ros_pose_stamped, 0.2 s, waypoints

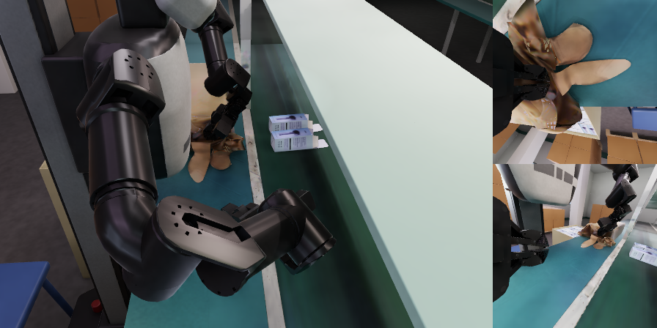R 175 -121 170, -42 78 -47, 39 -31 -87, 3. L 115 409 74, -51 35 -78, -79 17 59, 2. Camera 181 -809 818, 6 81 -58, 100 -7 0
right_pose: {position: {x: 0.1751, y: -0.1215, z: 0.1696}, orientation: {x: -0.806, y: -0.292, z: 0.077, w: 0.509}}
right_gripper: {position: 0.0034}
left_pose: {position: {x: 0.1149, y: 0.4091, z: 0.0745}, orientation: {x: 0.565, y: -0.757, z: -0.311, w: 0.104}}
left_gripper: {position: 0.0025}

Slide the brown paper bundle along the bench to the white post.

right_pose: {position: {x: 0.1752, y: -0.1215, z: 0.1697}, orientation: {x: -0.807, y: -0.291, z: 0.077, w: 0.509}}
right_gripper: {position: 0.0025}
left_pose: {position: {x: 0.1007, y: 0.4350, z: 0.0711}, orientation: {x: 0.577, y: -0.738, z: -0.332, w: 0.106}}
left_gripper: {position: 0.0033}
